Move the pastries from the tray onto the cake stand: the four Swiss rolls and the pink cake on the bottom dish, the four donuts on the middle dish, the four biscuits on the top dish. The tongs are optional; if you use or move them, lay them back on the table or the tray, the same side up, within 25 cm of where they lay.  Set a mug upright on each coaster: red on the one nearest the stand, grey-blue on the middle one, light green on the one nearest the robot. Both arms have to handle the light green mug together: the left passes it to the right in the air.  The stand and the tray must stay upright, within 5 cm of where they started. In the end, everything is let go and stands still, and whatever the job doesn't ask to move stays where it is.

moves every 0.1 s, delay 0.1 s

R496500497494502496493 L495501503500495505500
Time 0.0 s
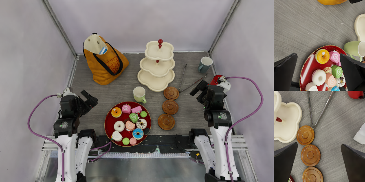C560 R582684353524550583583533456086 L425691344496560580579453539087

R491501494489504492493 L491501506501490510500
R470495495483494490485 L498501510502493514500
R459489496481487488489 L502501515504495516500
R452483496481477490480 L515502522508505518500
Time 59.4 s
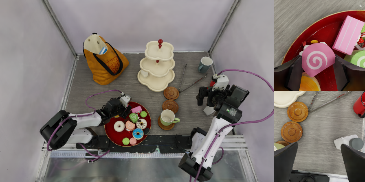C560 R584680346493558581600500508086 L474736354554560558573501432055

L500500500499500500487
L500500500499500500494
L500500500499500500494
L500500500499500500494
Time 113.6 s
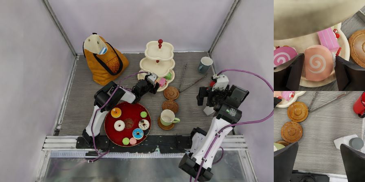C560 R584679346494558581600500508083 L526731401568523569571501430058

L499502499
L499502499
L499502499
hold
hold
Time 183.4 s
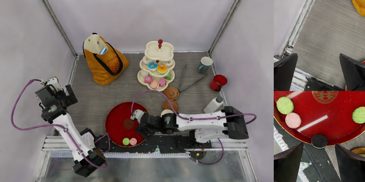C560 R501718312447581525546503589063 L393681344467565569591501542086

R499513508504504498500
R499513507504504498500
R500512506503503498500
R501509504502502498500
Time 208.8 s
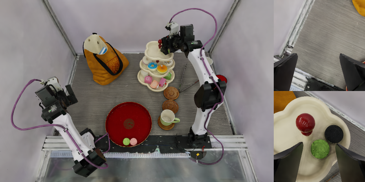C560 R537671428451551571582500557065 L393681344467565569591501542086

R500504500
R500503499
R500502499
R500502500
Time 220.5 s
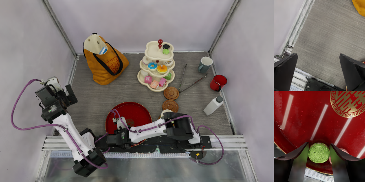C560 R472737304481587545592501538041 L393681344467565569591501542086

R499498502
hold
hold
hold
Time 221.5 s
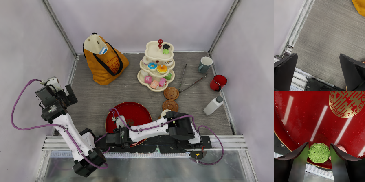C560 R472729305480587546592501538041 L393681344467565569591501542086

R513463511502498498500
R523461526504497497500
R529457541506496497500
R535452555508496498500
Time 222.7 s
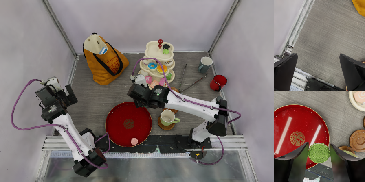C560 R501684351475574563592497539041 L393681344467565569591501542086

R521463557505489504500
R519459558506489506500
R518458558506488507500
R517457559507488507500
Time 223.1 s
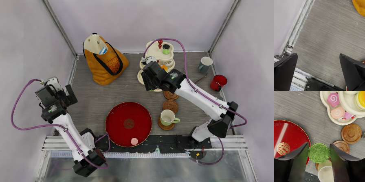C560 R516669372473568568592497539041 L393681344467565569591501542086

R515460561507488506500
R513468564505489505500
R513476566504489504500
R512483565503490504500
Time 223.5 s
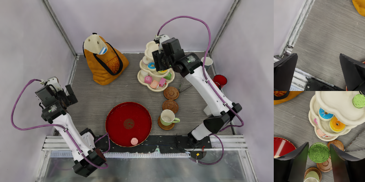C560 R525654390469559574592498540041 L393681344467565569591501542086

R511486563503490504500
R504493556503491504500
R498499551503492504500
R491516536500493503500
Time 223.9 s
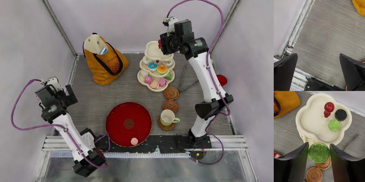C560 R533647408468554578592497540041 L393681344467565569591501542086

R486525526498493503500
R485523517497494503500
R485518515499494503500
R487512514500495503500
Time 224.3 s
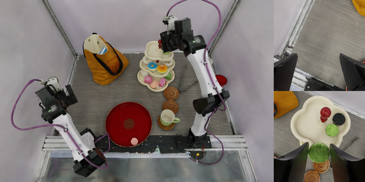C560 R533651411468555577591497541041 L393681344467565569591501542086

R487512514500495503500
R487512513499495503500
R487512513499495503500
R489512511499496503500
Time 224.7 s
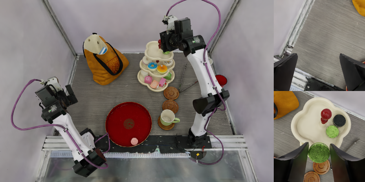C560 R532651413466555576591498542041 L393681344467565569591501542086

R492509508499497502500
R496504504
R499498502
R501497500
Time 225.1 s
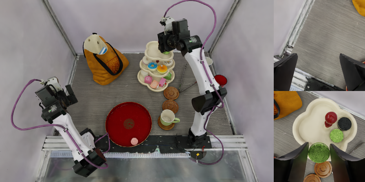C560 R529654415462555575589500545041 L393681344467565569591501542086

R502497500
R502498499
R501498499
R501498499
R501498499
R501499499
R501499499
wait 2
R498505507502501500500
R494511514503502501500
R491520519503502501500
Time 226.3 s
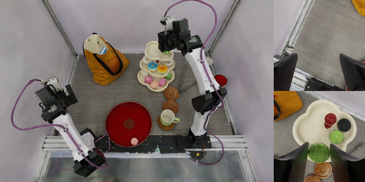C560 R529654416462554575589500545041 L393681344467565569591501542086

R489528521
R490530519
R491530517501501501500
R493529511500501501500
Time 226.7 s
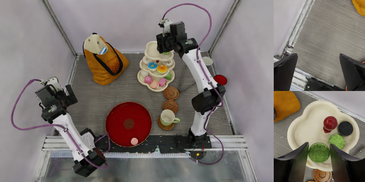C560 R528663420463554576590499544041 L393681344467565569591501542086

R495526505499501500500
R496518502
R496509501
R496501501
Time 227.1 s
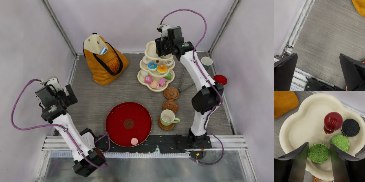C560 R528669421463556574590500544041 L393681344467565569591501542086

R496500500
R496501500501501501524
R497502499501501501524
R497502499500500501519
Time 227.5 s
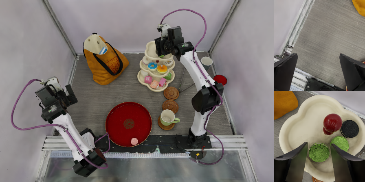C560 R528669422464555575590499544063 L393681344467565569591501542086

R497501498
R498496498
R499496498
R499496498
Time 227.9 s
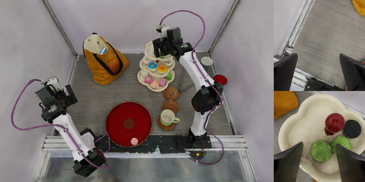C560 R527670422464555575590499544064 L393681344467565569591501542086

R500496498
R500496498
R500496498
R500497498
R500497498
R500497499
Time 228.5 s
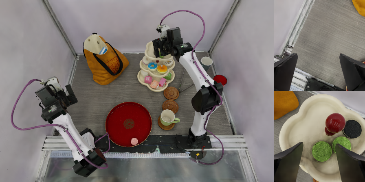C560 R527670422463555575590500544064 L393681344467565569591501542086

hold
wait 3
R504496492
R508492483498500499500
R512486475
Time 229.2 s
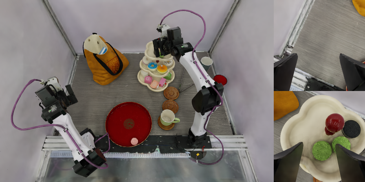C560 R527668421463554575590500544064 L393681344467565569591501542086

R515483470497500498500
R517480467496500498500
R519480466495501498500
R517482471496501498500
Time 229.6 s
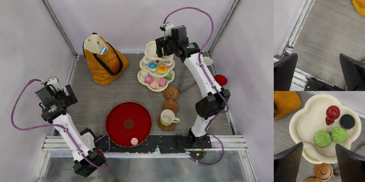C560 R531660412463554576590500544064 L393681344467565569591501542086

R514481475498502499500
R509491471498504499500
R504501466498506499500
R494520452495507498500
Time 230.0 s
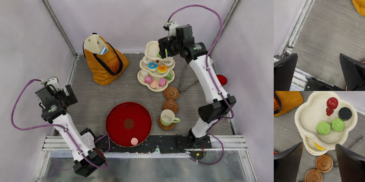C560 R533653403464554577591500542064 L393681344467565569591501542086

R484535442493508498500
R477545439492509498500
R476548442493510498500
R476550446493512498500
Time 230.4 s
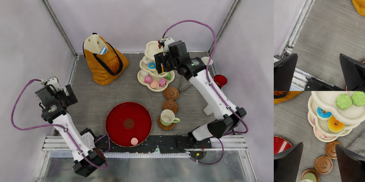C560 R524665379466561572591501542064 L393681344467565569591501542086

R476551448493513498500
R475553448493513498500
R474554447493513498500
R475554447493513498500
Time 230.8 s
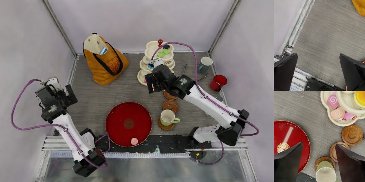C560 R513680358469568567591502540064 L393681344467565569591501542086

R475554446494513498500
R475556446493513497500
R475561445493513495500
R476565445492513493500
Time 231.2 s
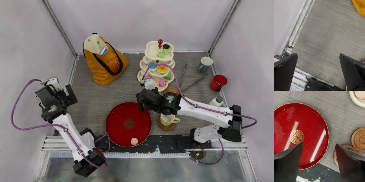C560 R501693337468572562592508538064 L393681344467565569591501542086

R478566444492512492500
R480564444493511491500
R481562445494510491500
R484555452496509491500
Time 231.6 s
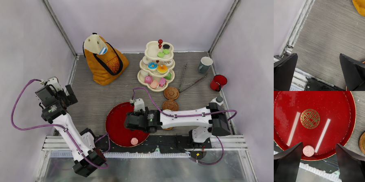C560 R490711316474580554594507535064 L393681344467565569591501542086

R484545459498508492500
R488531473500506494500
R493524483502504493500
R502517495503503493500
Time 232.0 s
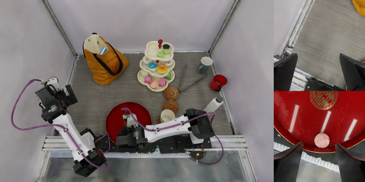C560 R483722302476583551595507532064 L393681344467565569591501542086

R506512502503503493500
R509510506504502493500
R509510507504502492500
R510510507504501492500
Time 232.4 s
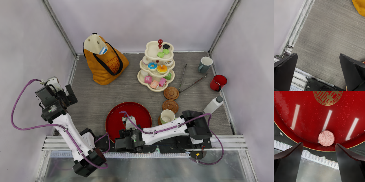C560 R482722301476583551595508530064 L393681344467565569591501542086

R510510507504501492500
R509509507504501493500
R507505506504501495500
R504501505503500497500
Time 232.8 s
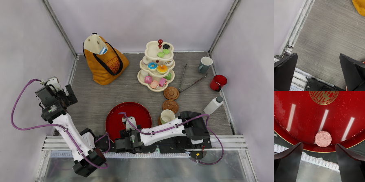C560 R484725302482583553595502530064 L393681344467565569591501542086

R501498504
R500498502
hold
hold
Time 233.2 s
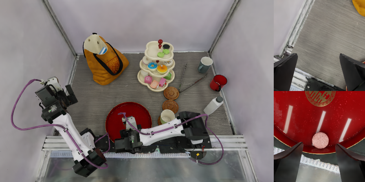C560 R484725303483582554595500530064 L393681344467565569591501542086

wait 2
R497507500500498502500
R495515501500497504500
R497523501500497503500
R500530501
R500528500
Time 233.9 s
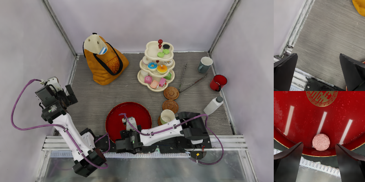C560 R484729303481582554595502531064 L393681344467565569591501542086

R500528500
R502525501500499499500
R503522501500499498500
R503516501
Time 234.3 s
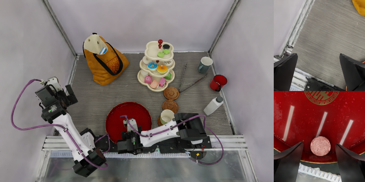C560 R484735303480582554595502532064 L393681344467565569591501542086

R504513501
R504510501
R504509501
R505509501
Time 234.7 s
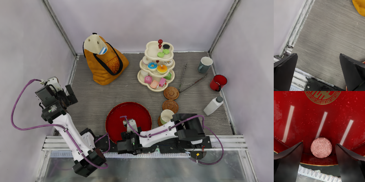C560 R484736303480582554595502532064 L393681344467565569591501542086

R505509501
R505507501500499498494
R502504501500499499494
R500501501500500500487
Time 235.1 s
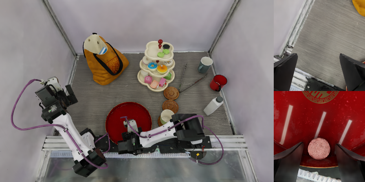C560 R485738303481582554595500533059 L393681344467565569591501542086

R500501500499500500487
R500501500499500500487
R501501500499501500487
R501501499499501500487
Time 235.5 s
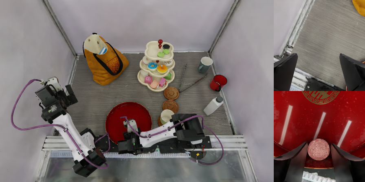C560 R485738303481582555594500533043 L393681344467565569591501542086

R501501499499501500487
R501501499499500500494
R500501498499500500494
R501501499499500500494
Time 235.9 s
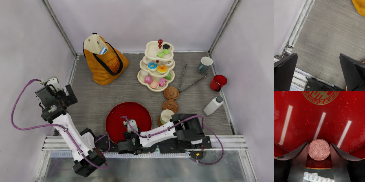C560 R485738303481582555594500533042 L393681344467565569591501542086

R501501499499500500504
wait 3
R501501499
R502501499
R501501499
R501501499
R501501499
hold
R501501499
R501501499
R505492499499500498500
R508483500499500496500
R508473500499500497500
R508463500500500497500
R503451500
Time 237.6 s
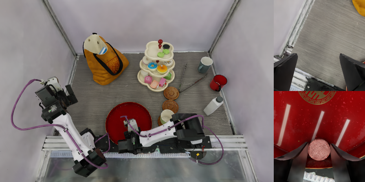C560 R488736304485583554595496532042 L393681344467565569591501542086

R497443500501498502500
R498438512503496503500
R503438524505495503500
R510434543507493503500
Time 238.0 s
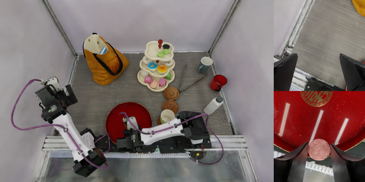C560 R488725305484583553594497533042 L393681344467565569591501542086

R513428556509492503500
R515426564511491504500
R516427567512490504500
R516430568512490504500
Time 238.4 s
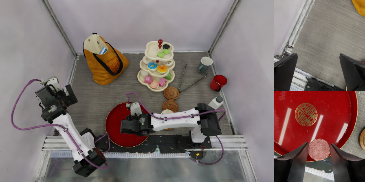C560 R494708324480580557594498535042 L393681344467565569591501542086

R515431568512489504500
R512431568512489506500
R511430568512488507500
R510430567513488508500
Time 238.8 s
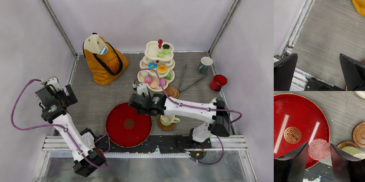C560 R502694346478576562593496537042 L393681344467565569591501542086

R509429568513487508500
R509428567514487509500
R509427568514488509500
R508430568514488508500
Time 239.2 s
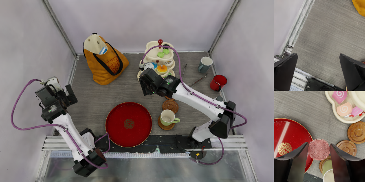C560 R510679368472570566592499540042 L393681344467565569591501542086

R507435569514488507500
R507442570513489506500
R509443570513489506500
R508445568513491506500
